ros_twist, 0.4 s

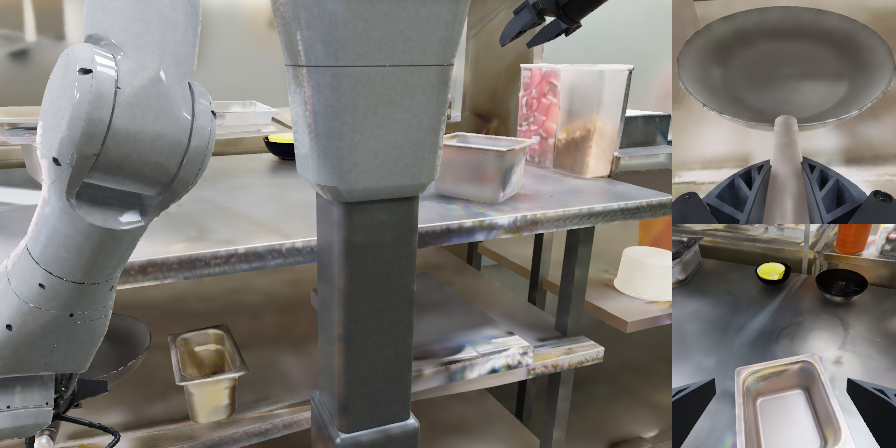R 255 -404 590, 75 33 -57, 39 -92 -3, 89. L 161 392 99, 80 0 -61, -2 -100 -2, 22. Camera -618 240 575, 90 -31 -29, -32 -95 0

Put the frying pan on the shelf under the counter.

right_twist: {linear: {x: 0.000, y: 0.000, z: 0.000}, angular: {x: 0.00, y: 0.00, z: 0.00}}
right_gripper: {position: 0.089}
left_twist: {linear: {x: 0.210, y: -0.065, z: -0.093}, angular: {x: -0.07, y: 0.08, z: 0.52}}
left_gripper: {position: 0.000}
